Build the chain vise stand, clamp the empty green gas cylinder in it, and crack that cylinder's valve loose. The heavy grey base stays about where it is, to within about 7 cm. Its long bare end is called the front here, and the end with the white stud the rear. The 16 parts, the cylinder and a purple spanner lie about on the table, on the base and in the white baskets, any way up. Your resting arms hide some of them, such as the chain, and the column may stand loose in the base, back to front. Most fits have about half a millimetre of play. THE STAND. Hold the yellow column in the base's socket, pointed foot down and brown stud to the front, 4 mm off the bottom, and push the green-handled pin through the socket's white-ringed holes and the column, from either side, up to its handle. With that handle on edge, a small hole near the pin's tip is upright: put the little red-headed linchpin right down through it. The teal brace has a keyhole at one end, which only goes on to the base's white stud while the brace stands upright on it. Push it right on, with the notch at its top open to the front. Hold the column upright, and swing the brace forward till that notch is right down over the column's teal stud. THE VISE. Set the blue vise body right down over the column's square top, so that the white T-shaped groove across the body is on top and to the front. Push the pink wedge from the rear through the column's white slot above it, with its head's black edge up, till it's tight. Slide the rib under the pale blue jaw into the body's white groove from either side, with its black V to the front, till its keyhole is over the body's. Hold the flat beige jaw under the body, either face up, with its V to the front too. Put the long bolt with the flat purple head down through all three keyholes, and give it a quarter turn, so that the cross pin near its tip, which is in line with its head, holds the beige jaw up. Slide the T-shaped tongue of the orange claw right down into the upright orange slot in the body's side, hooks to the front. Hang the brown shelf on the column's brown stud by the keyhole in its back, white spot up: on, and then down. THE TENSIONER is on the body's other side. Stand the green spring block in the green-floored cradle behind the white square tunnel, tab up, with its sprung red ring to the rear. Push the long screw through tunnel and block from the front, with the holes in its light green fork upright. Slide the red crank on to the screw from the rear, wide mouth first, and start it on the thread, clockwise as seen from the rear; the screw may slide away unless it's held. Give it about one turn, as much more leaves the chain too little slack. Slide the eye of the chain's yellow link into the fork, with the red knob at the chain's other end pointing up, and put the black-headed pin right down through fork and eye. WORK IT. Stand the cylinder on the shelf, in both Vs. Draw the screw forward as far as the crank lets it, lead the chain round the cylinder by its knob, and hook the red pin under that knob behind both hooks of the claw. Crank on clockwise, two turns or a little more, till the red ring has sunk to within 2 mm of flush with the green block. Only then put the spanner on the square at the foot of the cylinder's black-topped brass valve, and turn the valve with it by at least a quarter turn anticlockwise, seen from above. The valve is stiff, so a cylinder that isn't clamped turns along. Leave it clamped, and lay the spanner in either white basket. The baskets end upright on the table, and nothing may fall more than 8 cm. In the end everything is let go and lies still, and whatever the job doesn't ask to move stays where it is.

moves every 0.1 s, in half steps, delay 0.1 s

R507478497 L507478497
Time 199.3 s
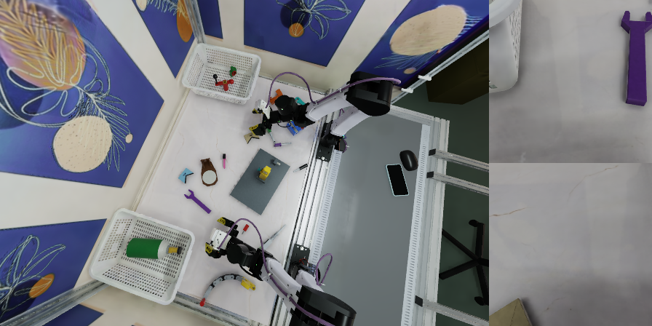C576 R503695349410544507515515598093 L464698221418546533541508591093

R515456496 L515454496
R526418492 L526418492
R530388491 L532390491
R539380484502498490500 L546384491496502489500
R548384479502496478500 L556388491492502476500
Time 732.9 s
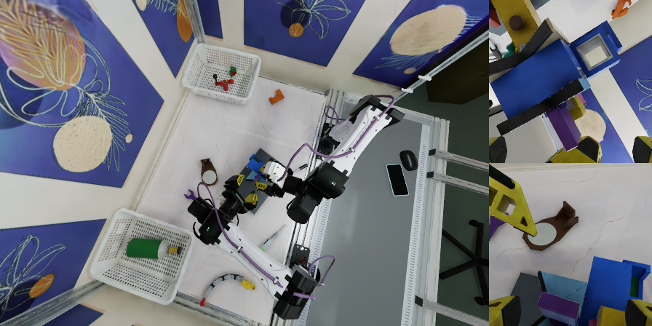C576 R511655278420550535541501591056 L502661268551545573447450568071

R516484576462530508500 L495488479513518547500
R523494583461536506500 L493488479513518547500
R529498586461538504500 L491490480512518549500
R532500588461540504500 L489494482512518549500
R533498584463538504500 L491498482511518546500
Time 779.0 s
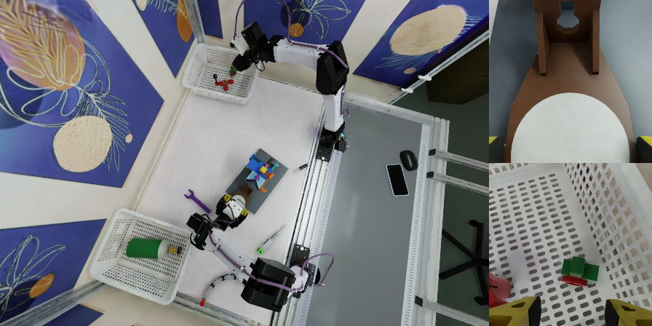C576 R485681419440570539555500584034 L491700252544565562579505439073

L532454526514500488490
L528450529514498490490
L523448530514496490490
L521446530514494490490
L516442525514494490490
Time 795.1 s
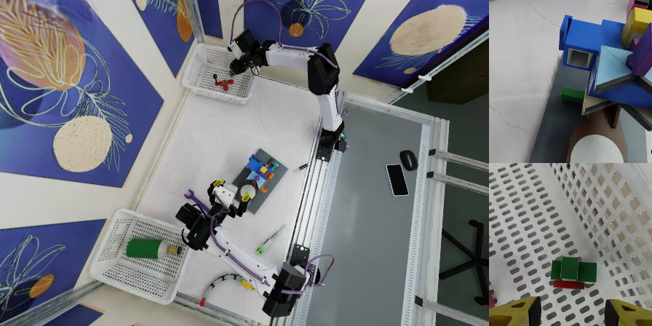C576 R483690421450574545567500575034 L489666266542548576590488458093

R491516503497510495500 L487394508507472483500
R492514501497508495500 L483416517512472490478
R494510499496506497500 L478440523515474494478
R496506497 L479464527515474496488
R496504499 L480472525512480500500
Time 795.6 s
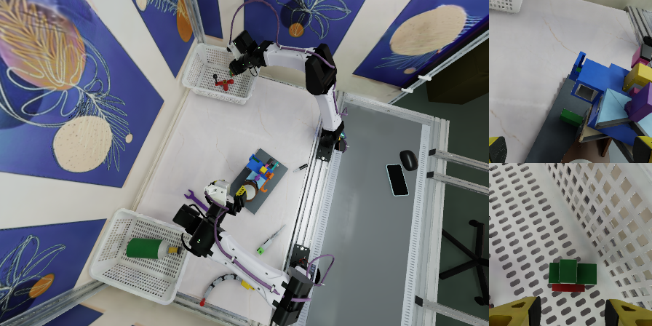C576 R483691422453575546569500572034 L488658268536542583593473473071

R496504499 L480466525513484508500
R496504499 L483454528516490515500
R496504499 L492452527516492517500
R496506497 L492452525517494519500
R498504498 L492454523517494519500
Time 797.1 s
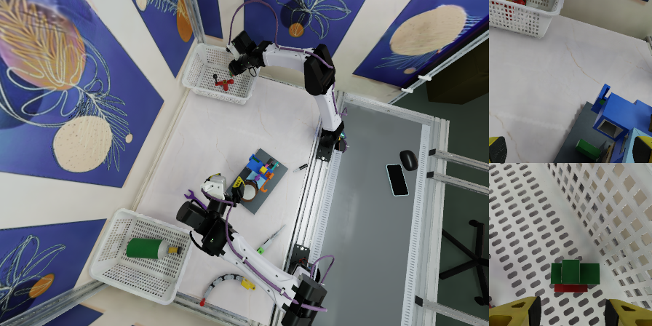C576 R482692422454576546570500571034 L484655275525535590595476483071

L494502501
L494504501
L494504501
L494504501
L494504501
L496504501
L496508501
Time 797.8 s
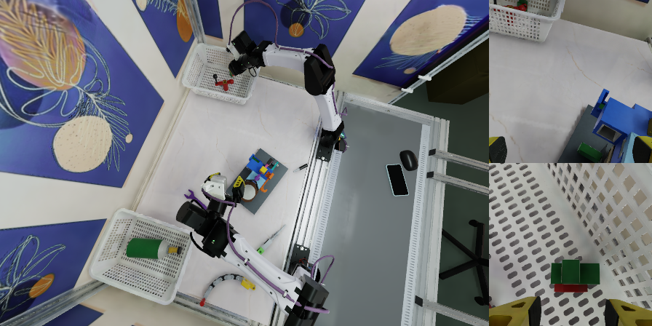C576 R482692422454576546570500571034 L484653275525534591596478482071

L498508500
L498508500
L500510500
L500510500
L500510500
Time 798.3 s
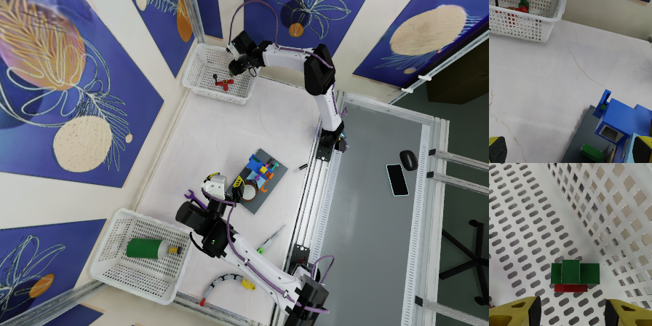C576 R482692422454576546570500571034 L484653275524535591596479482071

L500508500
L500506498
hold
hold
hold
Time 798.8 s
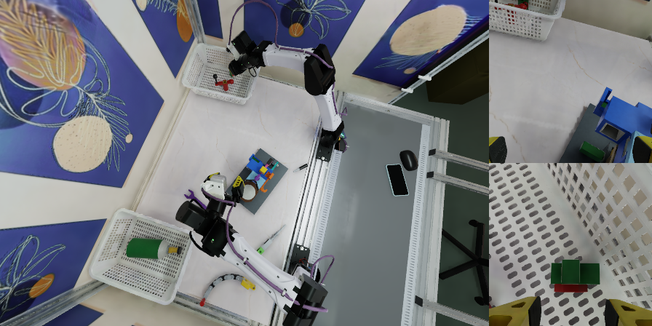C576 R482692422454576546570500571034 L484654275525535590596478483071

R495508507500500500494
R488516510500500500494
R486522514
R490520509
R492516509
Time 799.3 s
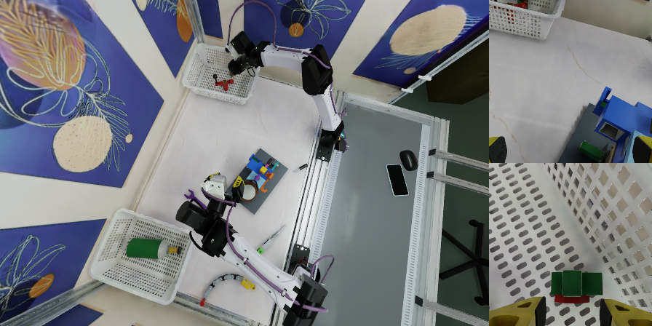C576 R481694423454576546570500571028 L484654275525535590596478483071

R492510511
R490510513
R490514511
R490518511
R492514509
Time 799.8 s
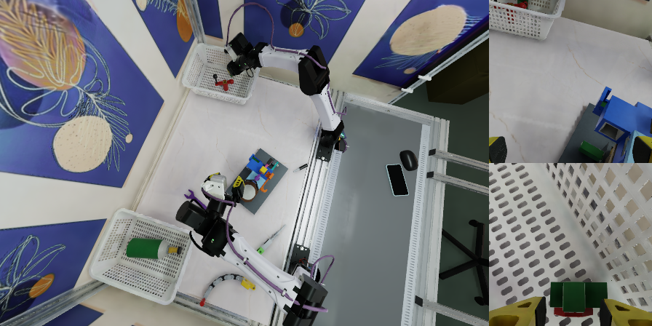C576 R479696424454577545570500571028 L484654275525535590596478483071

R493506507
R495500505
R495496505
R495498505
R495500503
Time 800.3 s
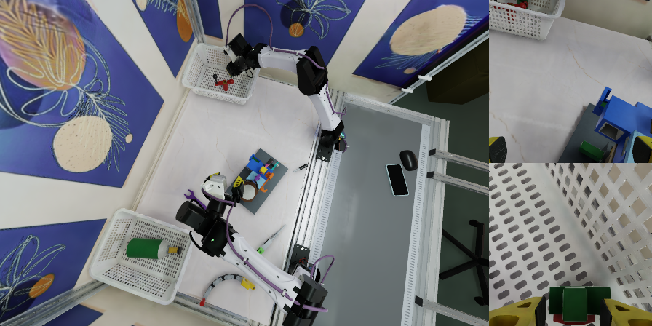C576 R479698424455577545570500571028 L484654275525535590596478483071

R495500503
R497500504
hold
hold
hold
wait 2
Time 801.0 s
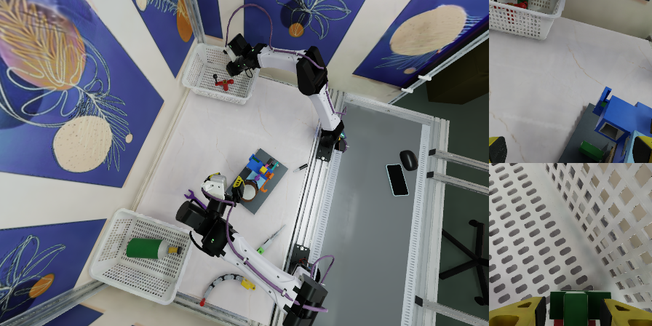C576 R478697425454576546570500571028 L484654275525535590596478483071

R498502498500500500471
R500502498500500500471
R500502498500500500489
R502502498500500500489
R500502498500500500489
hold
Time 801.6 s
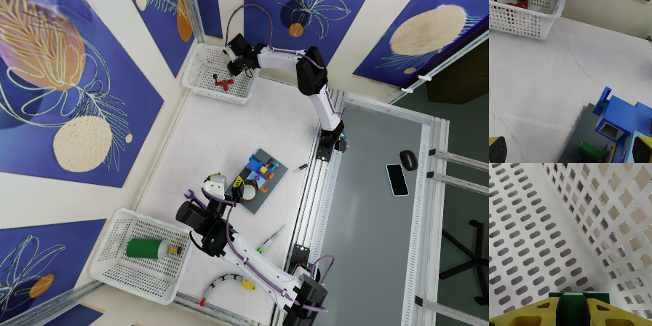C576 R478697425454576546570500571011 L484654275525535590596478483071

R502502498
R502502498
R502504498
R502504498
R504504499
R502504498
hold
hold
R504502499
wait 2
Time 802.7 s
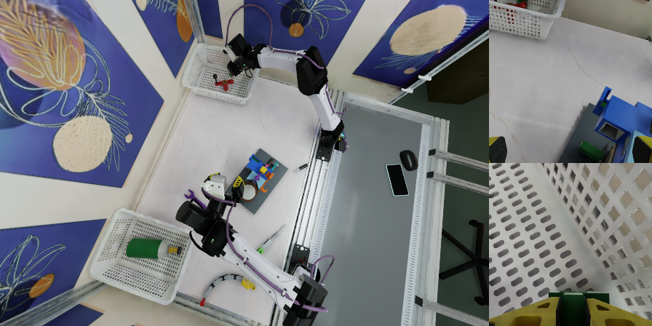C576 R478697425453575546570500571011 L484654275525535590596478483071

R503502496
R503502496
R504502499
R504502499
R502502498
R503502496
R503502496
R504502499
R502502498
R502502498
R503502496
hold
R504502499
R504480499
R504460499
R505432497
R503404496
R495368493502496502490
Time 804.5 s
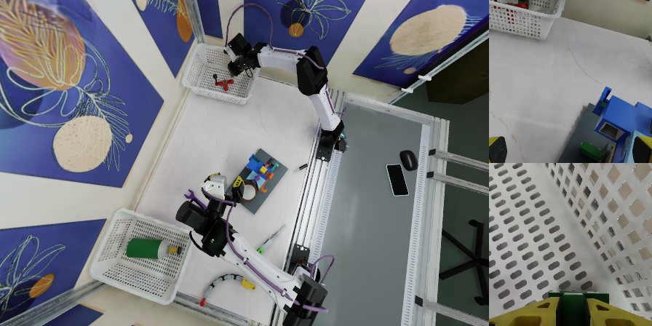C576 R479697424456578544570500571011 L484654275525535590596478482071

R485338491507494507490
R478340460507484507490
R475358431504474503490
R475396403502466500490
R471406392502462502490
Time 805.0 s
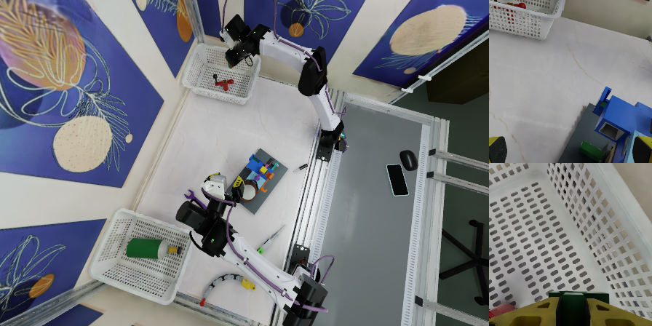C576 R477678420455579542567498575011 L484654275525535590596478482071

R473416394501462504490
R478418401503464507490
R481420404503464507490
R482420402505464509490
R485424429504472511490
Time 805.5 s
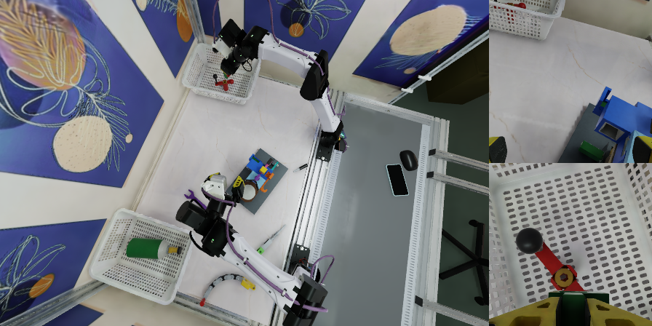C576 R473673401451582530549498587011 L484654275525535590596478482071

R488426425504472511490
R490426423504470513490
R492426410504466511490
R490428425504472513490
R491424421504470515490
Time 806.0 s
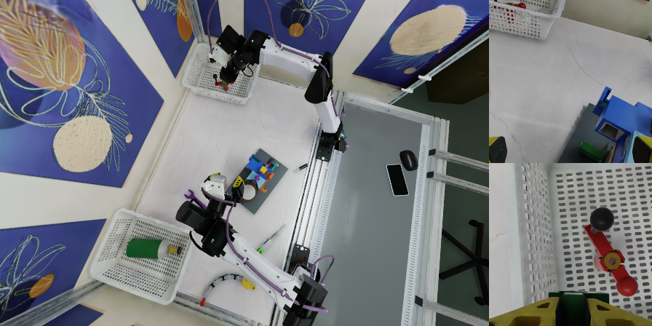C576 R472669387448583521534497594011 L484654275525535590596478482071

R495426420502468514490
R499428409502466512490
R496428426502472514490
R499428421502470514490
R503430417502468512490
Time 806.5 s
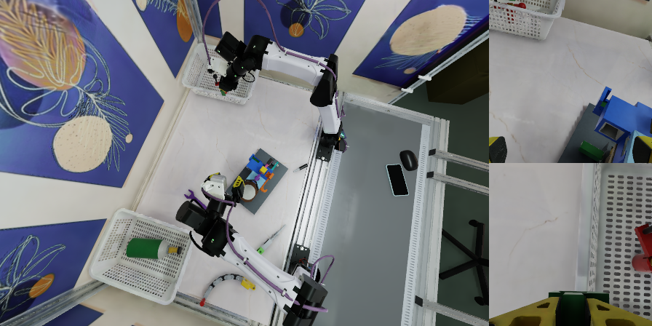C576 R471666373446583511517498598011 L484654275525535590596478482071

R509432406502464512490
R511428394500460512490
R516428391500460514490
R519428398500460514490
R525432399500460514490
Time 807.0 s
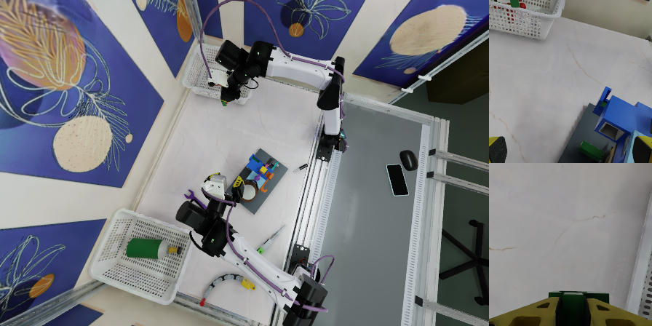C576 R473662357445584500497498600011 L484654275525535590596478482071

R527434399500460514490
R528436401498460514490
R532436402498460514490
R534436402496460513490
R538438405496460513490
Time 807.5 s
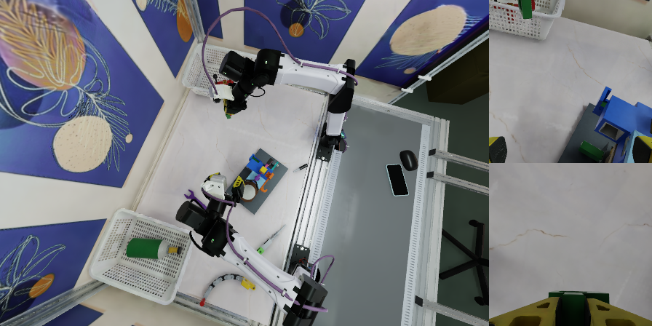C576 R478658339446583487475499597011 L484654275525535590596478482071

R542440404496460513490
R546442404496460513490
R547444408496460513490
R551442409493460515490
R555444412493460515490
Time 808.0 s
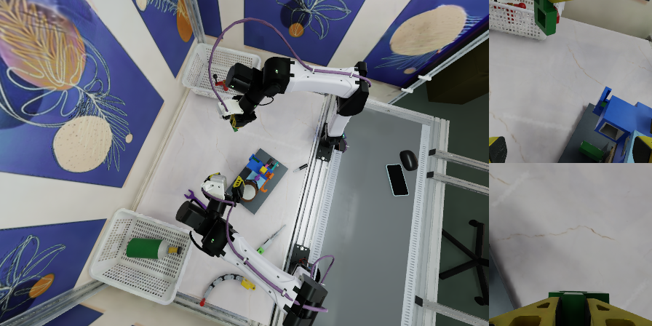C576 R486655323450583475454500589012 L484654275525535590596478482071

R556446416493460515490
R559446414493460515490
R563448415491458515490
R559452423492462513490
R561456427492462513490
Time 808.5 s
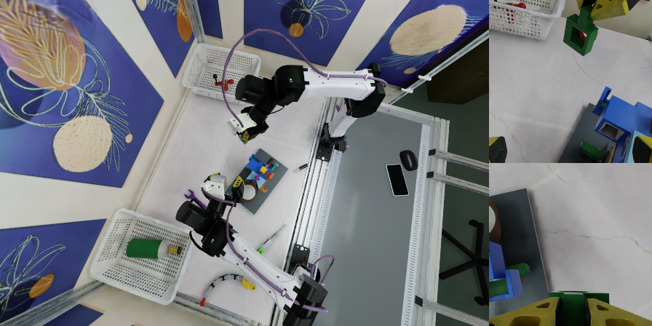C576 R496652308455582463436500577012 L484654275525535590596478482071

R556460432492466513490
R553466438492468511490
R543472448490474511490
R533480459490480513490
R526484466490486513490
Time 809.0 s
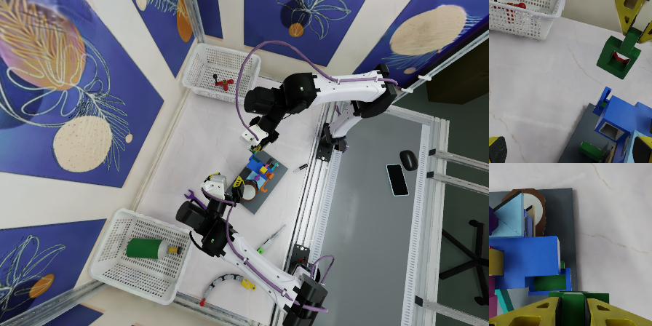C576 R505653298463581455424501565012 L484654275525535590596478482071

R513476468491488515490
R499460471491490521490
R492458476491492521490
R493464481491492521490
R493470481491494519490
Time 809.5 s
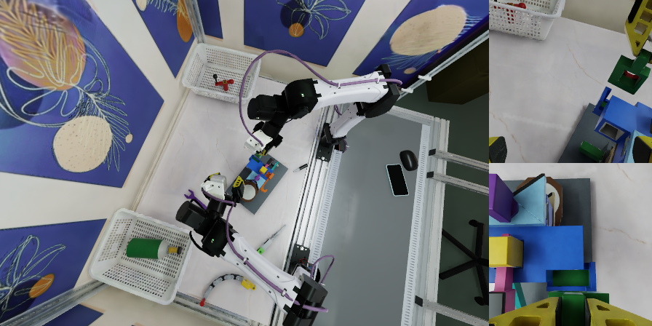C576 R509657296466582454422502562012 L484654275525535590596478482071

R493472479491494519490
R491468478491494521490
R489460480491494521490
R491458482491494519490
R491458482491494517490
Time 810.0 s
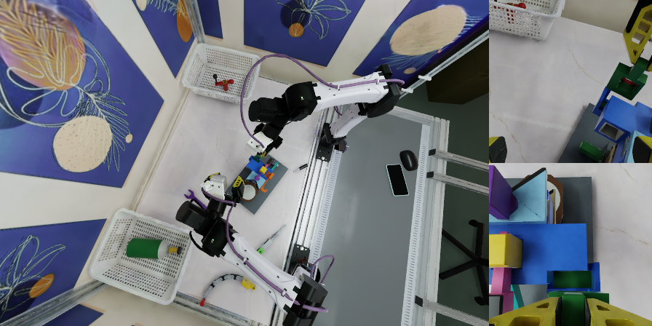C576 R509659296466582454421502562012 L484654275525535590596478482071

R491458482491494517490
R491460482491494517490
R492460485491496515490
R494466489492496513490
R495476493494498509490
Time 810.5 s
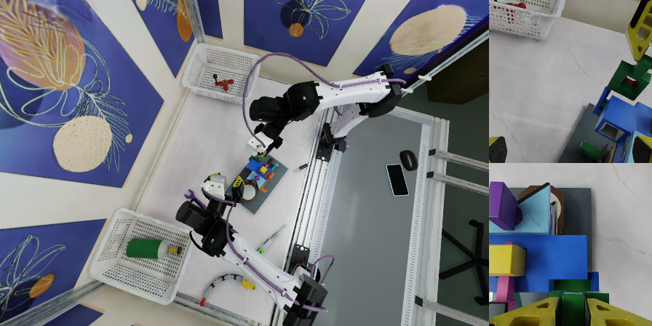C576 R509656294463579451420500561012 L484654275525535590596478482071

R495486495
R496494499
R498496500
hold
hold
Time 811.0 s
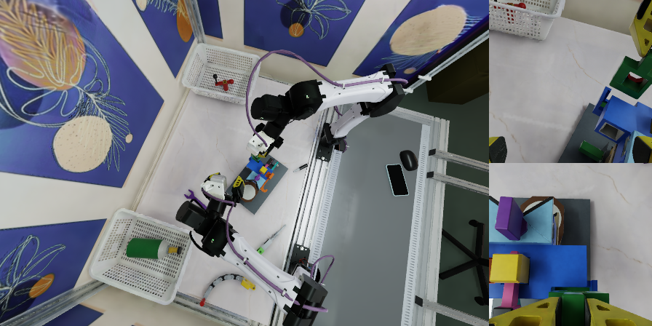C576 R508654293461577449420499560012 L484654275525535590596478482071

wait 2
R500504500
R500510500498500500490
R500514498
R503522496496498497490
R507530497499498494490
R509534497499500492490
R506534499499500494490
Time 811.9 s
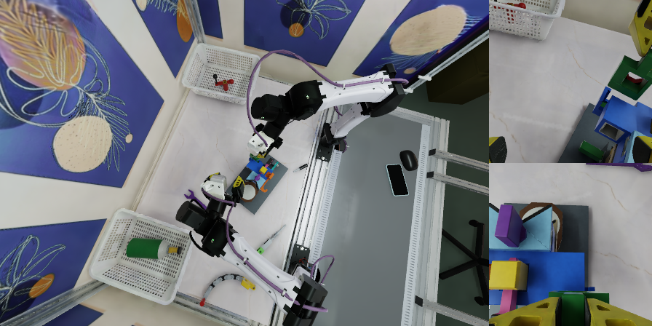C576 R508654293459575448420497559012 L484654275525535590596478482071

R507536497499500494490
R508530499499500494490
R508524499501500494490
R508520499
R508520499
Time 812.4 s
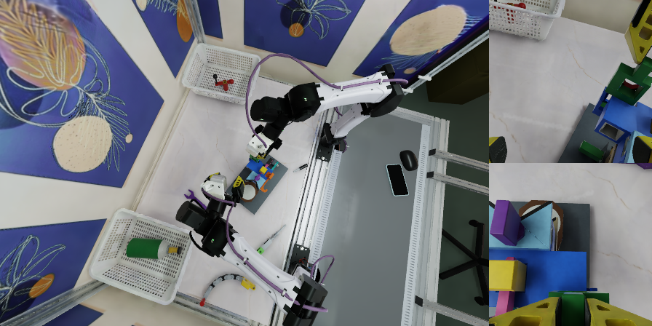C576 R507656292460575448419498559012 L484654275525535590596478482071

R508520501501500494490
R508520501501502494490
R508518501
R506518501501502494490
R506518501501502492490
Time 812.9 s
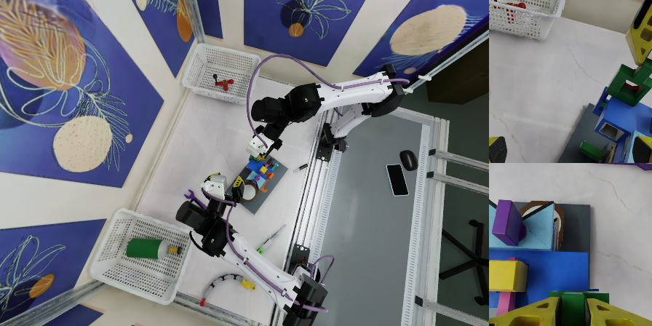C576 R508656292459575448419497559012 L484654275525535590596478482071

R506516501501502492490
R506516501501500492490
R506516503501500492490
R506516501501500492490
R506516501501500492490
R506516501501500492490
R506516501501500492490
R506514501501500494490
R506514501501500494490
R505504505501500492490
R505494507500502490490
R504494511499502492490
R506496513499502492490
R508500511
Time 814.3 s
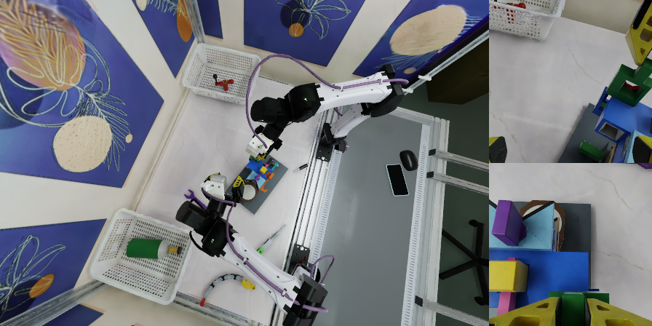C576 R508656292460575448419498559012 L484654275525535590596478482071

R509504508
R507508507
R507514507
R507514507
R507512507
